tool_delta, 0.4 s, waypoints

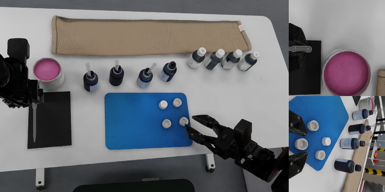R 310 807 250, -60 53 60, 71 0 70, 36. L -205 829 298, -2 98 17, 99 0 12, 9. Camera 855, 17 91 38, 98 -18 0

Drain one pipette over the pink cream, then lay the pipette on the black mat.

R500500500500500500501 L500501507500500500513
